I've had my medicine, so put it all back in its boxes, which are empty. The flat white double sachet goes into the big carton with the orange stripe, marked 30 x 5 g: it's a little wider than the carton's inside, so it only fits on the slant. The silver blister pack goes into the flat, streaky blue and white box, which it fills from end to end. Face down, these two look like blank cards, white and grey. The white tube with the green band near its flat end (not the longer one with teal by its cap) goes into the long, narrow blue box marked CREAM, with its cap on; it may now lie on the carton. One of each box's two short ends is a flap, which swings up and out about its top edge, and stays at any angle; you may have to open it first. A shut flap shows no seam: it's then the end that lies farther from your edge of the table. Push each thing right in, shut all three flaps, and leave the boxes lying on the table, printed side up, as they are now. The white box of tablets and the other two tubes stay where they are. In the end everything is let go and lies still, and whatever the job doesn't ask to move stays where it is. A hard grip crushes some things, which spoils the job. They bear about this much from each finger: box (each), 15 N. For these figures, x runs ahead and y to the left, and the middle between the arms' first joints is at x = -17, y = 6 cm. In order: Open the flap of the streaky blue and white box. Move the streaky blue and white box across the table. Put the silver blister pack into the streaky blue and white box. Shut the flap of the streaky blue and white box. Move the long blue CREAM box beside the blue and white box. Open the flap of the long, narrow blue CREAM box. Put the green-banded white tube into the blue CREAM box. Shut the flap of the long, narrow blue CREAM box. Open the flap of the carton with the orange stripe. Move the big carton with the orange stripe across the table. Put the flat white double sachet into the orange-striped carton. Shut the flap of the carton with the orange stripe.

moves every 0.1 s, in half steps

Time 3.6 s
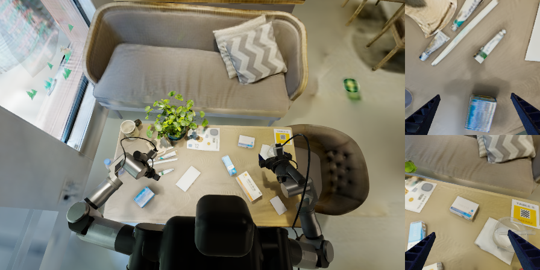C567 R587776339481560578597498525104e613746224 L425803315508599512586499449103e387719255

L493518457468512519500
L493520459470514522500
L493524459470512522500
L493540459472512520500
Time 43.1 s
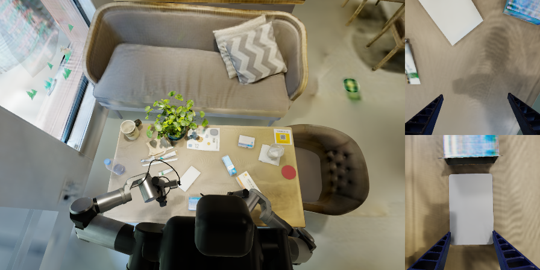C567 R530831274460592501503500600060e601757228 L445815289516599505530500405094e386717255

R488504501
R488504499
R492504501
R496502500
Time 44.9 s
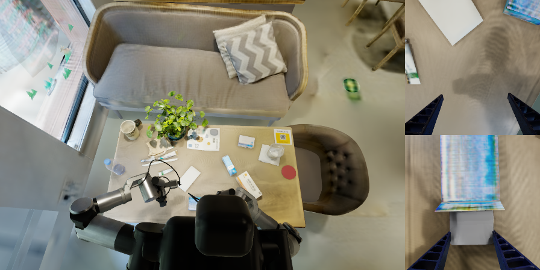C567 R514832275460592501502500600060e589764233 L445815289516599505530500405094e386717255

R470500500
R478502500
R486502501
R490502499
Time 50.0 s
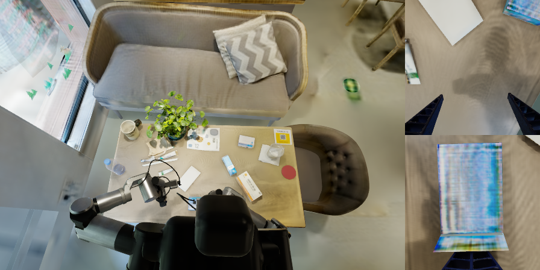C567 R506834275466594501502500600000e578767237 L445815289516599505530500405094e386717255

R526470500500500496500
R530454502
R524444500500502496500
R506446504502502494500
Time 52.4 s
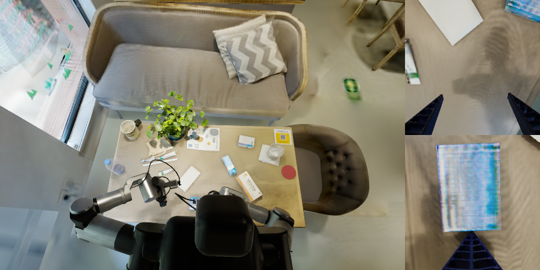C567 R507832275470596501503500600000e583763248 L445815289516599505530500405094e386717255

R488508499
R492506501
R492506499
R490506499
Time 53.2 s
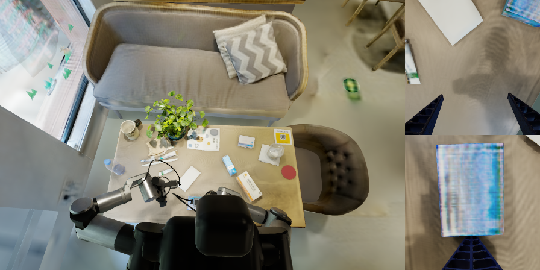C567 R504834275471596501503500600000e581764249 L445815289516599505530500405094e386717255

hold
R510492499
R520486500
R526468500
R524452500
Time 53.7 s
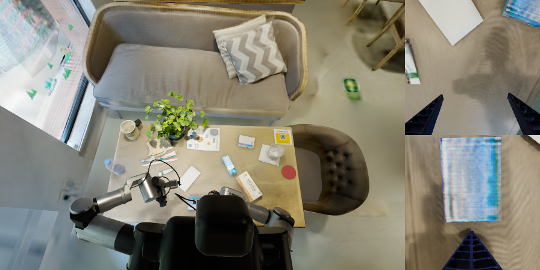C567 R508829275471596501503500600000e584762249 L445815289516599505530500405094e386717255

R524448520500510500540
R527452540500520498540
R532462557500528498540
R531470563500530500539
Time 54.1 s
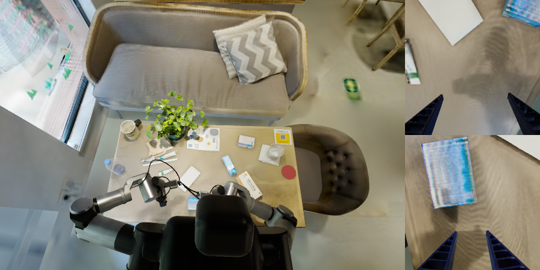C567 R514821283472596504518501598050e586760251 L445815289516599505530500405094e386717255

R526480548502524500526e516482525
R526486550502526498512e518480528
R530488557500528498500
R524492546500522500500
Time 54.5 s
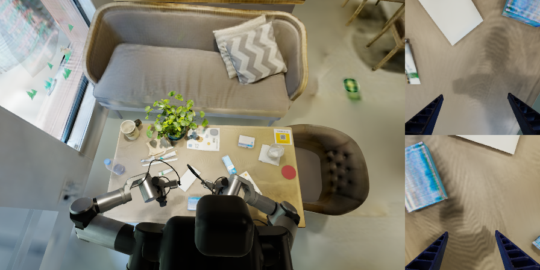C567 R519818293474596510536500593068e589758255 L445815289516599505530500405094e386717255

R528498548500524500500
R532500557498532498500
R526500546500524498500e508484521
R522498546500522500500e510482523
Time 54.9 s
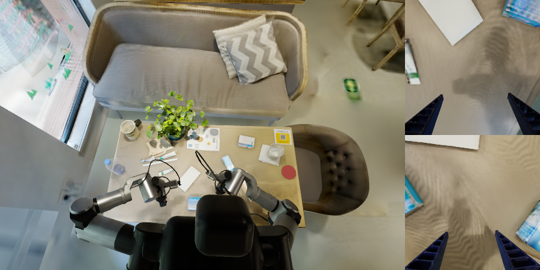C567 R524818302476596514552500585068e589756258 L445815289516599505530500405094e386717255

R532500557500530498500
R526498548500524498500
R524500546500522500500
R530500557500530500500
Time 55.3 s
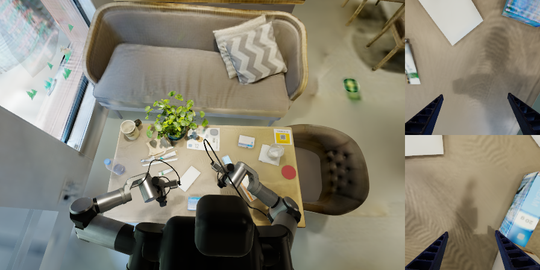C567 R529818313480596518567500574068e589754261 L445815289516599505530500405094e386717255

R524500546500524500500
R524502546500524500500e498486520
R528506552498528500500e496486524
R526506546500522498500
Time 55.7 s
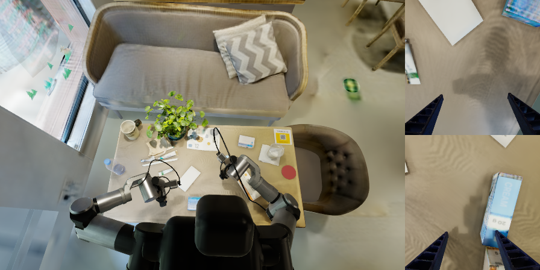C567 R535819322484596521580500561068e588753265 L445815289516599505530500405094e386717255

R519506536500520500500
R517506534500518500500
R518506532500516500500
R512504525500514500500
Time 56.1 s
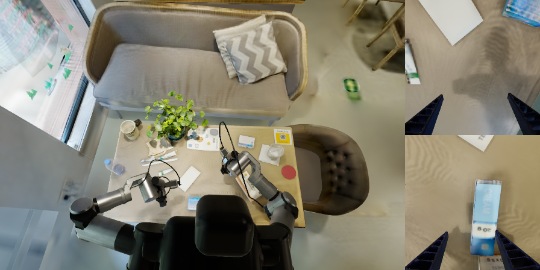C567 R538820329487597522586500551068e586752267 L445815289516599505530500405094e386717255

R512504521500512500500
R507502515500506500500
R507500511500506500500
R505500512500506500500
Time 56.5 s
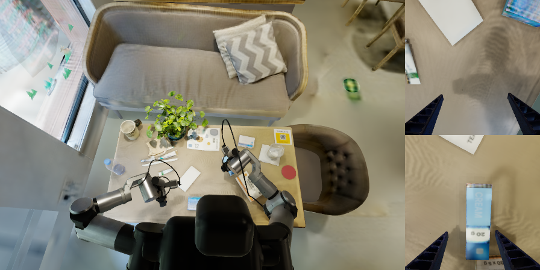C567 R539821331488597523589500546068e585752268 L445815289516599505530500405094e386717255

R507502513500506500500
R507502513500506500500
R507500513500506500500
R503500510
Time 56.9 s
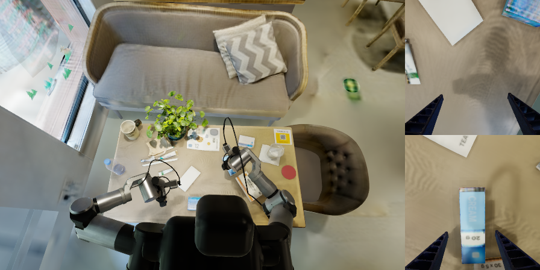C567 R540821333489597523590500543068e584752269 L445815289516599505530500405094e386717255

R502500506
hold
hold
hold
R500512502500502500495
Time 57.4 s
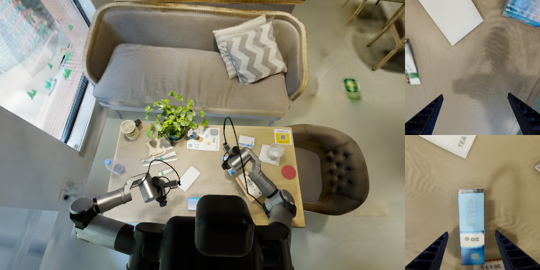C567 R540822334489597523591500542068e584752269 L445815289516599505530500405094e386717255

R500526500500500500495
R500536496500500500493
R502540494498500500493
R502526494498500500494
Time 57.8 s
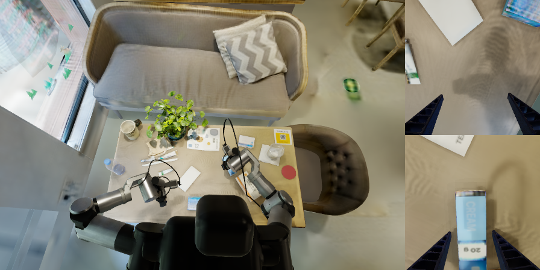C567 R540827334489597524591500542059e583753268 L445815289516599505530500405094e386717255

R502510496500500500493
R500504498500500500493
R500502496498500500493
R502502496498500500493
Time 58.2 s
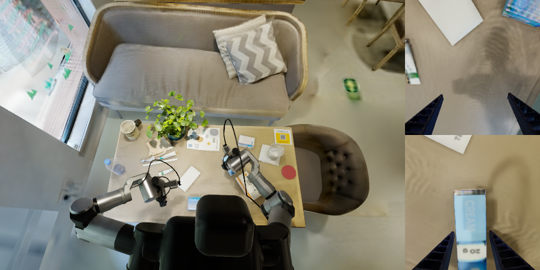C567 R541828334489597523591500542050e582753268 L445815289516599505530500405094e386717255

R500500498500500500493
R500500500500500500493
R500502498500500500493
R502502498500500500493
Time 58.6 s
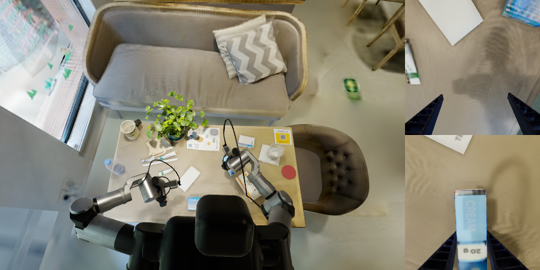C567 R540828334489597523591500542040e583753268 L445815289516599505530500405094e386717255

R500500500500500500493
R500500500500500500493
R500500500500500500493
R500500500500500500495
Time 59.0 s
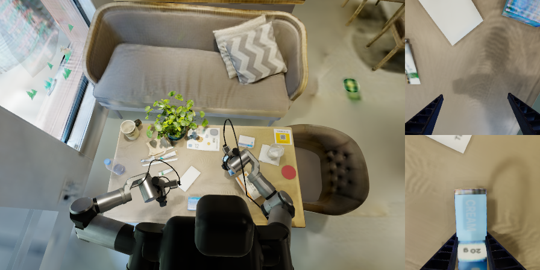C567 R541828334489597523591500542038e583753268 L445815289516599505530500405094e386717255

R500500500500500500495
R500486500500500500506
R500472500
R500462504
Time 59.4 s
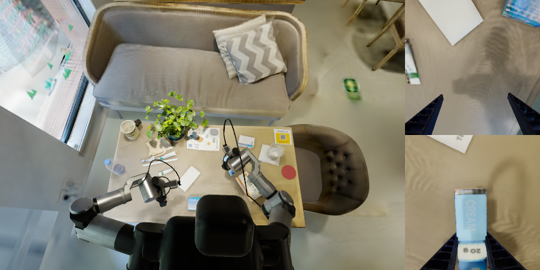C567 R541826333489597523591500542038e583753268 L445815289516599505530500405094e386717255

R500462506
R500476504
R500490504
hold
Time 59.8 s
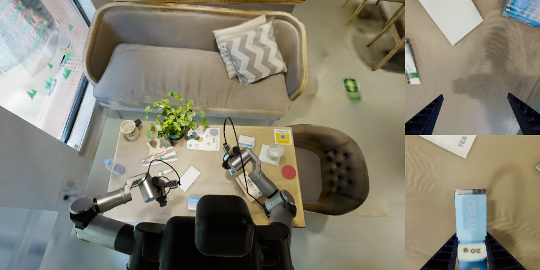C567 R540822334489597523591500542038e584752269 L445815289516599505530500405094e386717255

hold
R483494489500492500500
R466488475500486500500
R451486460500478500500
R446486453500474500500
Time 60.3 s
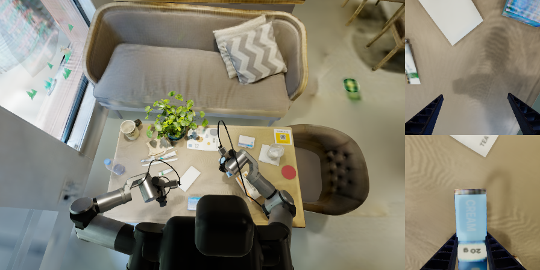C567 R534819328487597522585500552038e583752268 L445815289516599505530500405094e386717255

R446486453500474500500
R450490450500472500500
R455496442500468500500
R470500455500478500500
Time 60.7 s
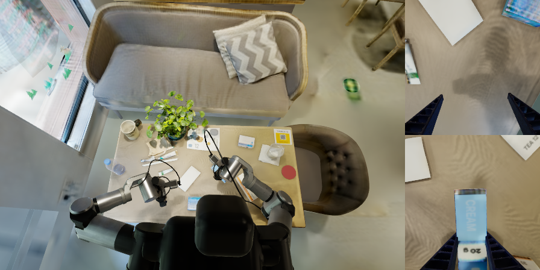C567 R525817319483597520574500567038e583754267 L445815289516599505530500405094e386717255

R480500450500476500500e520494496
R485500439500468500500e529490494
R500500430500462500500
R516502429500462500500
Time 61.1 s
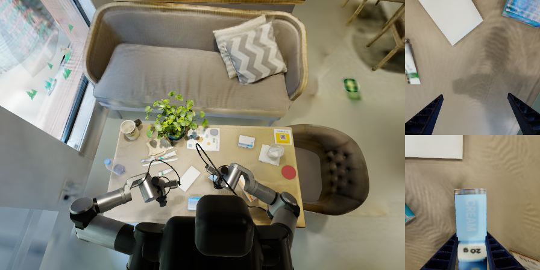C567 R523817306479597515556499583038e589752264 L445815289516599505530500405094e386717255

R516502457500478500500
R521510462500482502500
R534516455500476500500
R538520449498478498500
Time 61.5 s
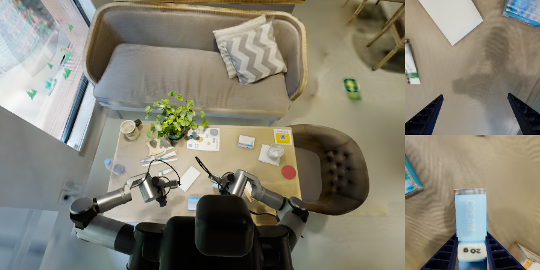C567 R529819297477597511541499591038e597750259 L445815289516599505530500405094e386717255

R529518460498482500500
R527518468498486500500
R522516474500488500500
R516512477500490502500
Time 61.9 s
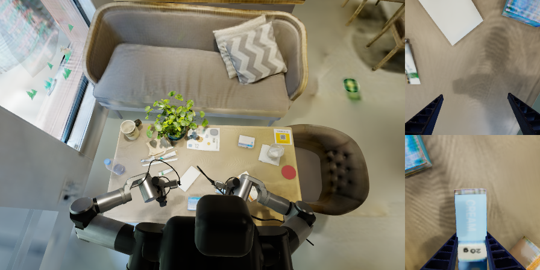C567 R534823291476597509532500595038e603749254 L445815289516599505530500405094e386717255

R513508485500494500500
R509510491
R503512492500498500500
R505514492
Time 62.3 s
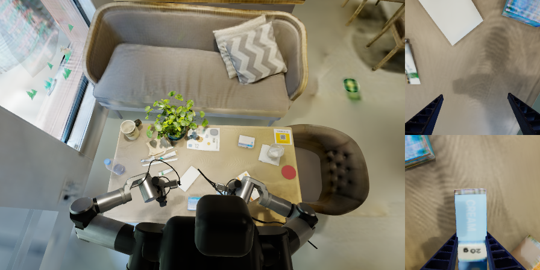C567 R535824290475597508530500595038e604748252 L445815289516599505530500405094e386717255

R504514494500498500500
R504514496
R504512496
R502512498
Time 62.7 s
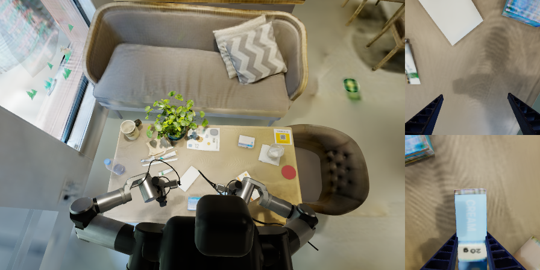C567 R536827289475597508529500596038e605748251 L445815289516599505530500405094e386717255

R502508498498498500522
R500504498498498500522
R500500502500500500514
hold
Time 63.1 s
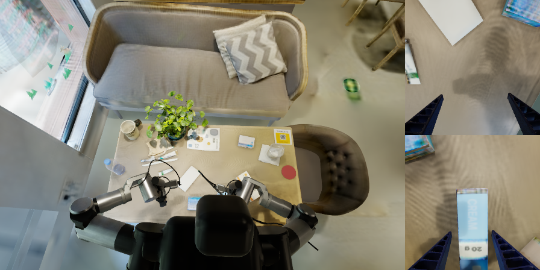C567 R536828289475597507528500596058e604748251 L445815289516599505530500405094e386717255

hold
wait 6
R492500501499500492500
R486500505497500486500
R473502506492498477500
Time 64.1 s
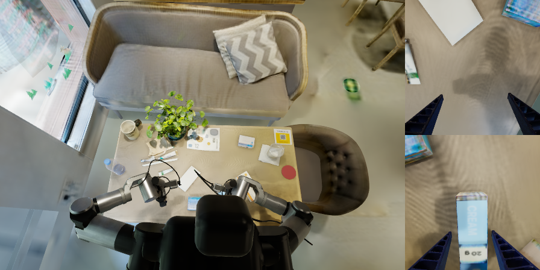C567 R534827290480598506529500596058e601750255 L445815289516599505530500405094e386717255

R471504510490500469500
R463500513491500467500
R471502512491500467500
R483502509494500479500e441482555
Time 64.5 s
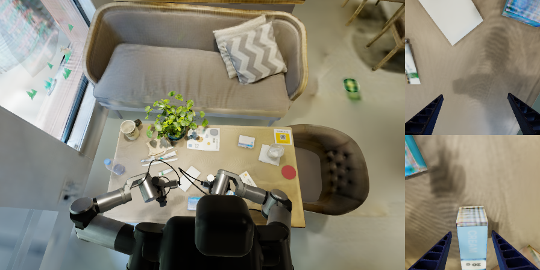C567 R528828292503600499529500596058e580754268 L445815289516599505530500405094e386717255

R488502505495500484500e456474551
R491500509495498482500
R486500505495498484500
R492502505495500486500
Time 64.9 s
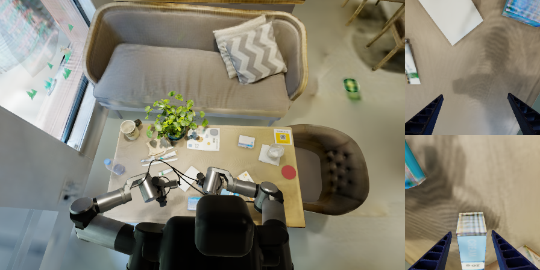C567 R525828293514599496529500596058e570750276 L445815289516599505530500405094e386717255

R492502501497500490500e467472533
R494500504497500490500e469466536
R497500510499498486500
R492502505497500488500
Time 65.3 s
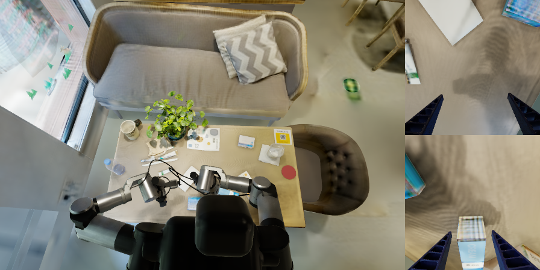C567 R522828294522597493529500596058e562746281 L445815289516599505530500405094e386717255

R496502500497500492500e474476520
Re493478517
R507498507
R506500500
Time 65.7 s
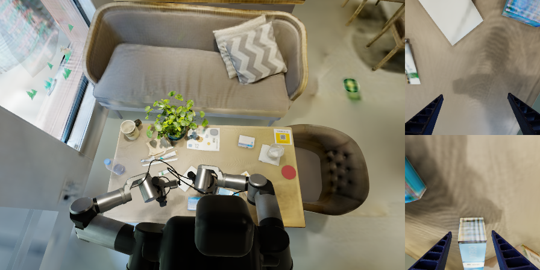C567 R522828294525597492529500596058e559743283 L445815289516599505530500405094e386717255

hold
hold
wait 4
R500500500500500500495
R500500500500500500495
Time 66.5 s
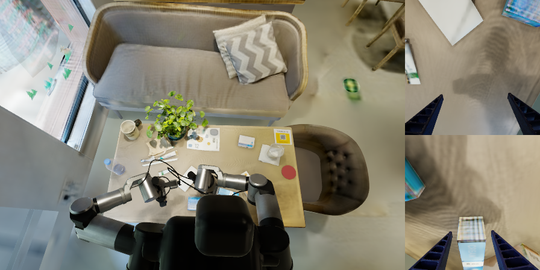C567 R522828294525597492529500596056e559743283 L445815289516599505530500405094e386717255

R500500500500500500494
R500500500500500500494
R500500500500500500494
R500500500500500500494
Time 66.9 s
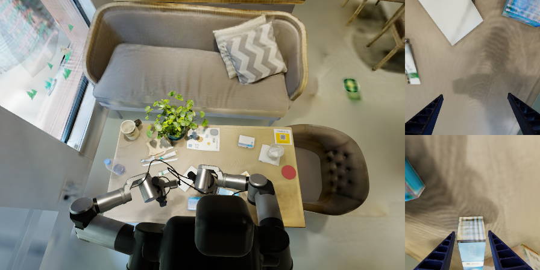C567 R522828294525597492529500596048e559743283 L445815289516599505530500405094e386717255

R500500500500500500494
R500500500500500500494
R500500500500500500494
R500500500500500500494
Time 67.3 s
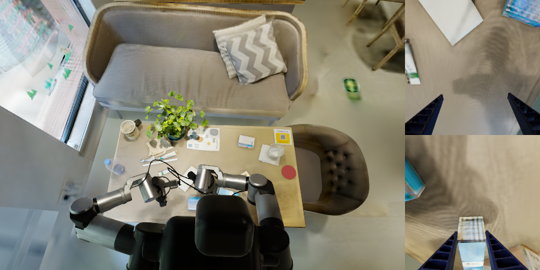C567 R522828294525597492529500596040e559743283 L445815289516599505530500405094e386717255

R500500500500500500494
R500500500500500500494
R500500500500500500495
R500500500500500500495
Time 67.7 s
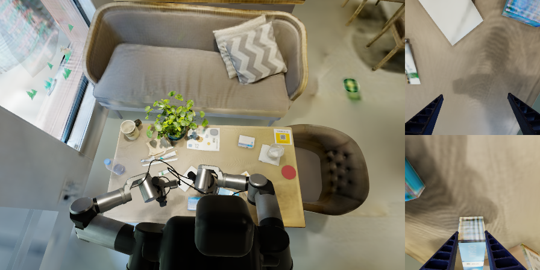C567 R522828294525597492529500596039e560743283 L445815289516599505530500405094e386717255

R498500500501500508507
R498498500505500516500
R496498500508500527500
R494498500509498533500e583486497
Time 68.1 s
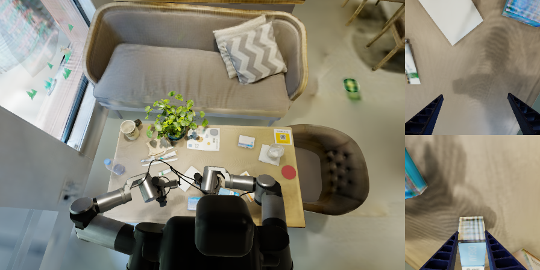C567 R522828294511599497529500596039e570743282 L445815289516599505530500405094e386717255

R492496499511500535500e587484489
R494496500511500535500
R494498496509500537500
R496496498509500537500
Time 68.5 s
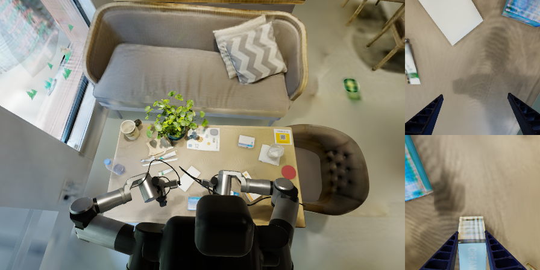C567 R521828294489599504529500596039e586741278 L445815289516599505530500405094e386717255

R494496498511500535500
R494496500511500535500
R496498498509500535500
R498498502509502535500
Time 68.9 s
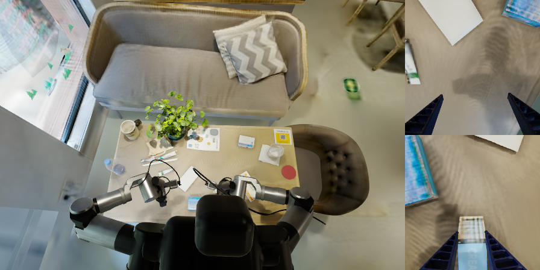C567 R520827294464592511528500596039e601740268 L445815289516599505530500405094e386717255

R498496500509502535500
R498496500511500535500
R500498500508500527500
R504502502504502520500
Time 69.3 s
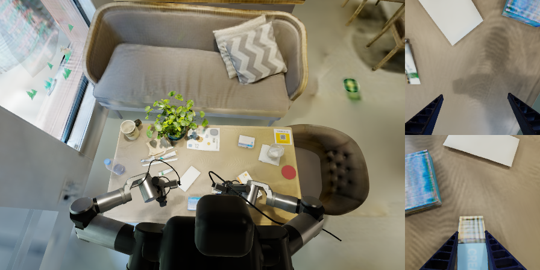C567 R519826294443580517528500596039e611738258 L445815289516599505530500405094e386717255

R502502502503502510514e510502481
R504504498500502502512e503506488
R498498502500500500508
R498496504
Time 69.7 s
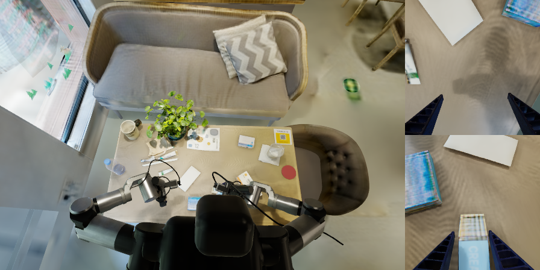C567 R520827294440578518528500596050e612738255 L445815289516599505530500405094e386717255

R496496504
R496496506
R498498504498500494500
R502500502497500486500
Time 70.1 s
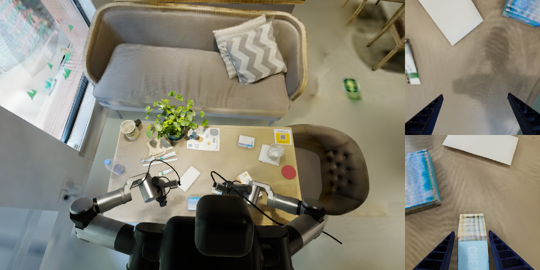C567 R520827294441579517529500596050e611738256 L445815289516599505530500405094e386717255

R498498502494500475500
R498500500490500469500
R496496504491498467500
R500498504491498465500
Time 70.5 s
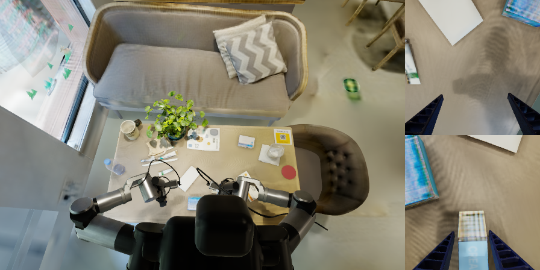C567 R520827294459591512529500596050e604741264 L445815289516599505530500405094e386717255

R500500502491500465500
R502500500491500465500
R502502500491498465500
R502502502491498465500
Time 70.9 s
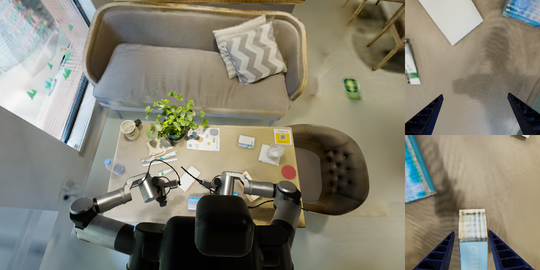C567 R520827294484599505529500596050e589742275 L445815289516599505530500405094e386717255

R504502502489500463500
R504500502489500463500
R504500504491500465500
R506502502491500465500
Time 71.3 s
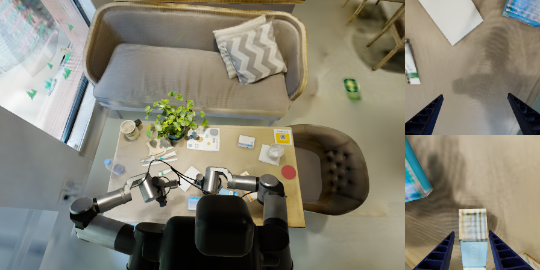C567 R521827293512599496528501596050e569742283 L445815289516599505530500405094e386717255

R506502502492500471500
R506500502494500477500
R506500502497502488500e469482514
Re489484511
